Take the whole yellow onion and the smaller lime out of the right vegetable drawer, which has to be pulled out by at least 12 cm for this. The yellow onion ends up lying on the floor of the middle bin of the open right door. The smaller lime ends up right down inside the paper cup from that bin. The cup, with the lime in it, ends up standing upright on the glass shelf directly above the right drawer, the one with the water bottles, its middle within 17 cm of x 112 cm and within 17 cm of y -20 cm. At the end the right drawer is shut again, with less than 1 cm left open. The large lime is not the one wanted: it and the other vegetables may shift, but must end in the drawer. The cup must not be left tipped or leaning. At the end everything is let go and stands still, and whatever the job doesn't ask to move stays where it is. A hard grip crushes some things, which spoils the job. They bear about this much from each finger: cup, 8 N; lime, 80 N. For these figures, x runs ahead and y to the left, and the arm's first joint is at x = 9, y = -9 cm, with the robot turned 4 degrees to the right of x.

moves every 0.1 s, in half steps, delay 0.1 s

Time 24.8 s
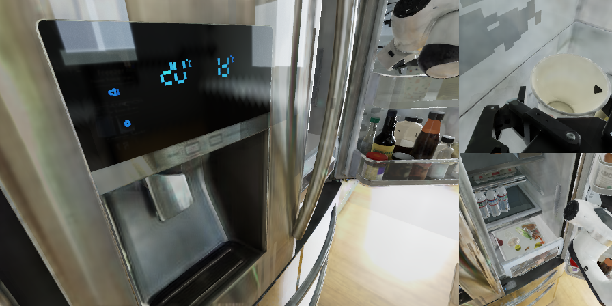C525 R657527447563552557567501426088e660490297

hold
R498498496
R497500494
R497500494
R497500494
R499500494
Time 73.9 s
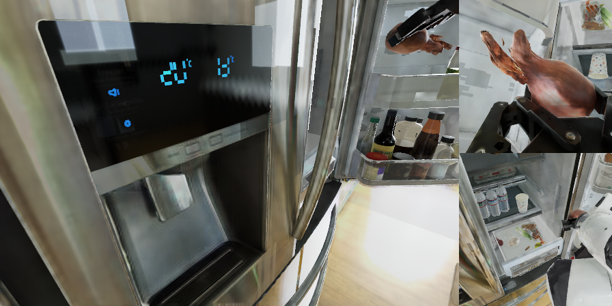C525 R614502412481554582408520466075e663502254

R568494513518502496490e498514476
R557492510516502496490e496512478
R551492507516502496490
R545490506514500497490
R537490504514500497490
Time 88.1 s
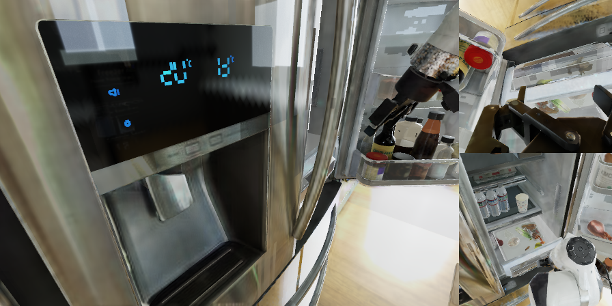C525 R594558390478590538414500449088e666499261

R454566525498490500500
R449576529498488500500
R458562524500492502500
R459566532500492502500
R457568536502492502500
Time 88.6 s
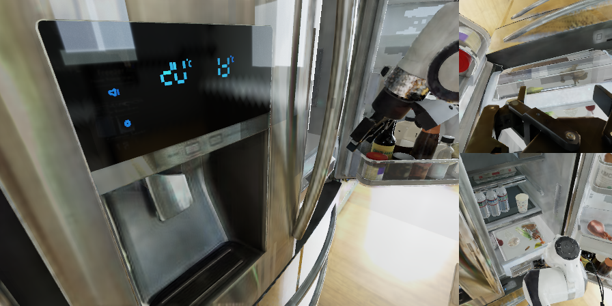C525 R586569393476591534418500443088e662494271

R452574541502490502500
R461562534502492502500
R458564538502492502500
R454562543502492504500
R448562547504492504500
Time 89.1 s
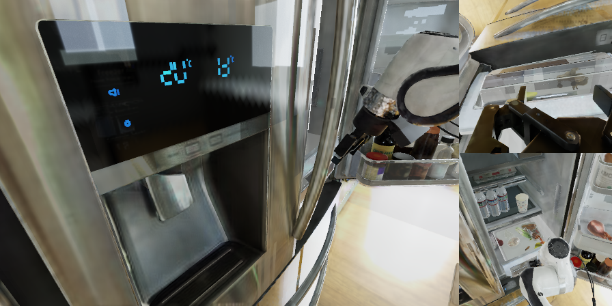C525 R577582398474591532421499438088e654490283

R441548556502494504500
R436536563
R435516569
R433502573
R429494577506498503500
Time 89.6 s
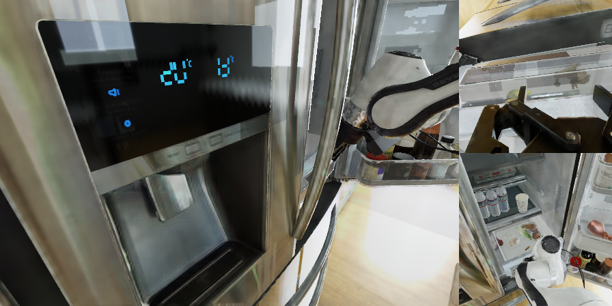C525 R568589405473591531423499436088e647489295

R426492580509498505500
R418494585511496509500
R412494589513496513500
R424496580513496513500
R422496580513496513500
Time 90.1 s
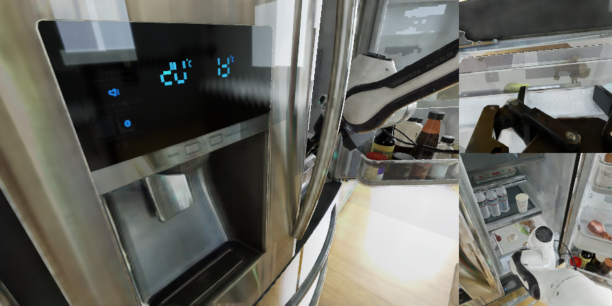C525 R557589416470590532425499433088e638490305

R422496582515496513500
R431494573513496513500
R425494578515496513500
R422494580516496515500
R431494573515496513500
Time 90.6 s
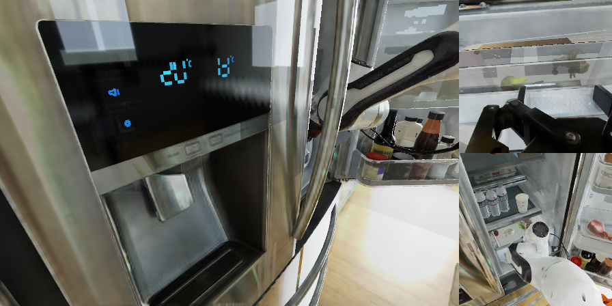C525 R546589427463586536428498431088e630493314

R425494578515496513500
R422494580515496513500
R431494573513496513500
R429494575513496513500
R433496573513498513500
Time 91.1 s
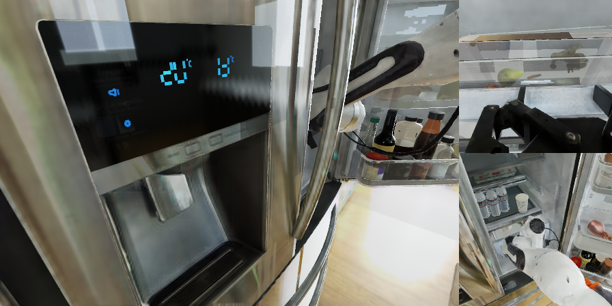C525 R534588437457581539431498427088e623497322

R440494568513498513500
R446496564513500511500
R453496557511500509500
R461496550509502507500
R470494541509502507500
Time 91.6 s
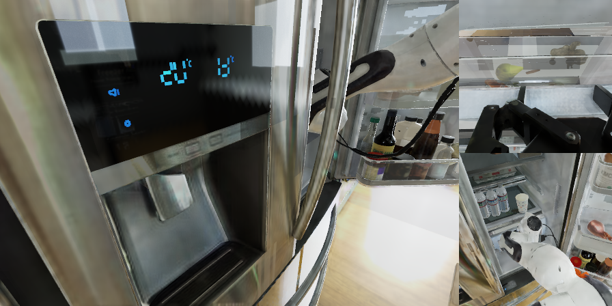C525 R525588445452577542432499426088e618502329

R474494537507502507500
R477494534507502505500
R479494532507502505500
R481494532504502504500
R481494532504502504500
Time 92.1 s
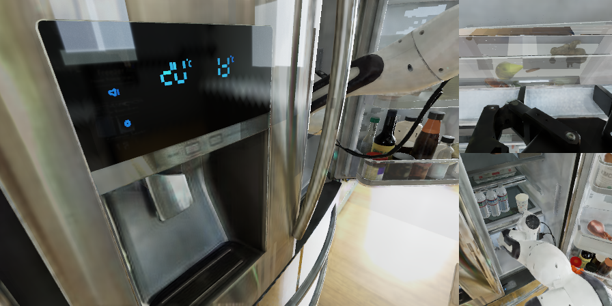C525 R521589448451576543432499426088e615505332

R481494530
R486494525
R490494521
R494494517
R495494515
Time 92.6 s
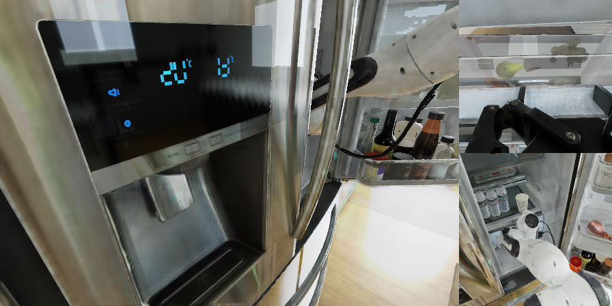C525 R519589451451575544433499426088e614507334

R497494512
R497494512
R497494512
R499494510
R501496508
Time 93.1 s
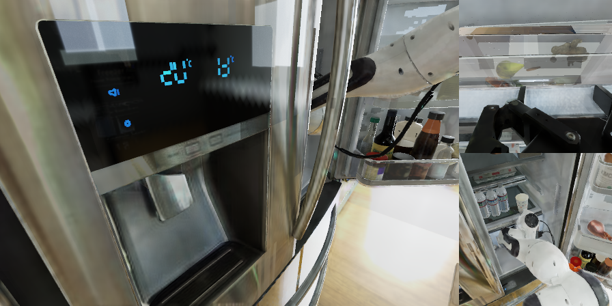C525 R519588451450575544432499426088e614507334

R503498506
R502498504
hold
hold
hold
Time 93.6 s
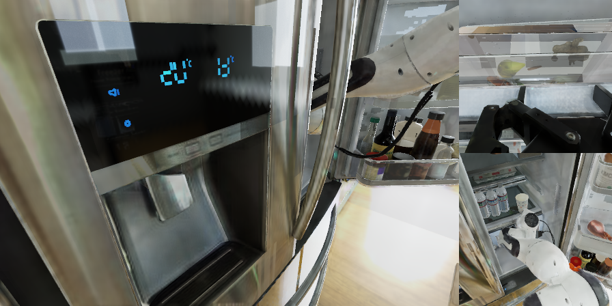C525 R519588452451575545432499427088e614507334

R521484484
R539470466
R541470464
R558448452502502500500
R569428443502506502500
R580402440504510504500
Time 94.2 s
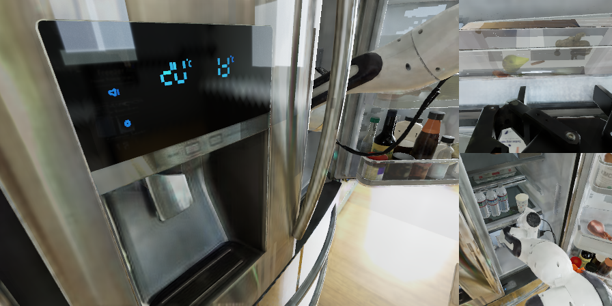C525 R522583452450573547431499428088e617505332

R588386439504514504500
R595378440505518506500
R597380440505518506500
R595386440505518506500
R591390441503518506500
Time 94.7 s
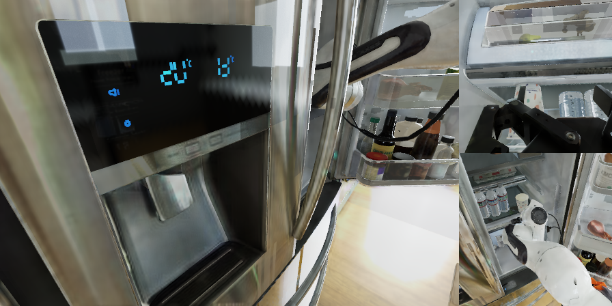C525 R533559450451567557425501434088e626496321

R571430445498514504500
R551470449496508502500
R534504454492504499500
R522522462492502499500
R519524468492500499500
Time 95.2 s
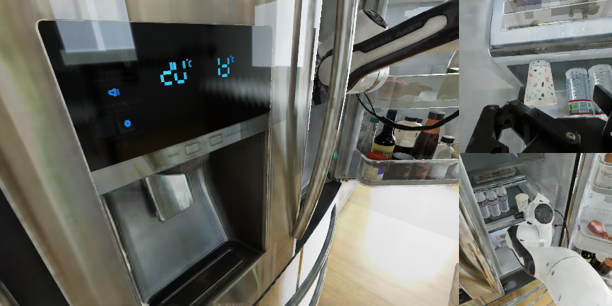C525 R541545447453563562420501439088e633492312

R519520470492500499500
R517512472494500499500
R514506477
R508500483
R503498492
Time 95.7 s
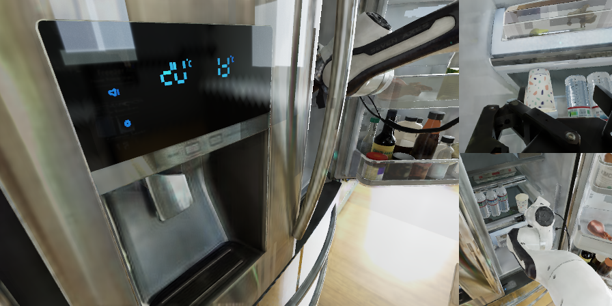C525 R543548443454565561420500440088e634491310

hold
R496502502
R494502505
R495502507
R495502507
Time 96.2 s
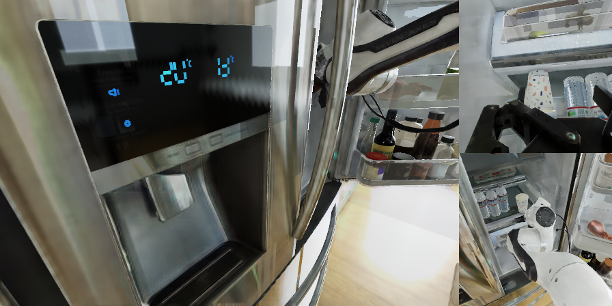C525 R543548442454565560420499440088e635491309

R495502507
R495502507
R495502507
R495500507
R497498506
R497496506
R497496506
R496496504
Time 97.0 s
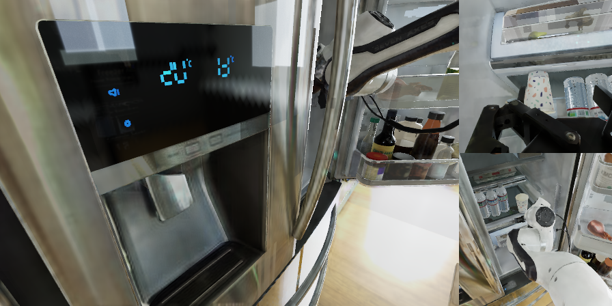C525 R543548442454565560420499440088e635491309

R498498504
hold
hold
hold
hold
hold
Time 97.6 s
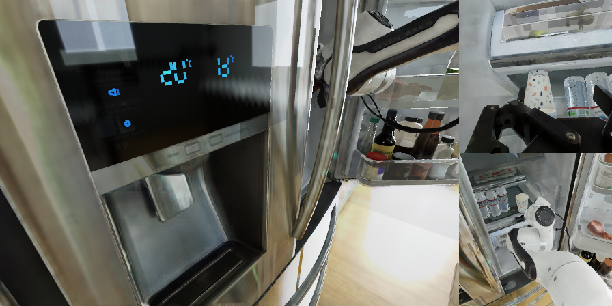C525 R543548443454565560420499440088e635491310

hold
hold
hold
hold
hold
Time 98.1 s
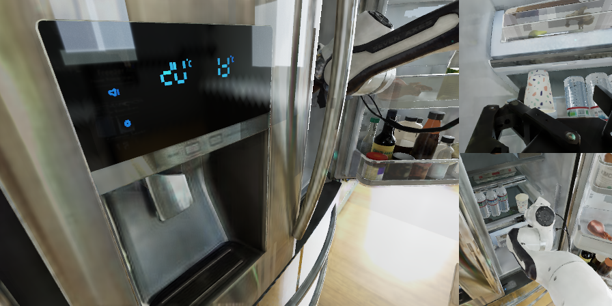C525 R543548443454565560420499440088e635491310

hold
hold
hold
hold
hold
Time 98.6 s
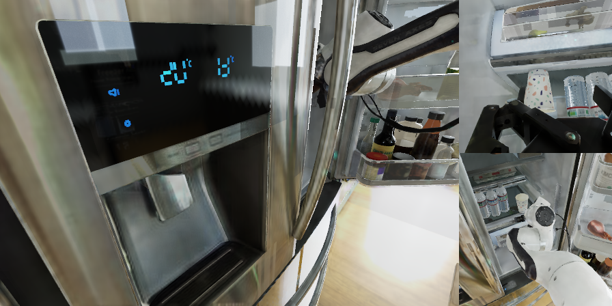C525 R543548443454565560420499440088e635491310

done
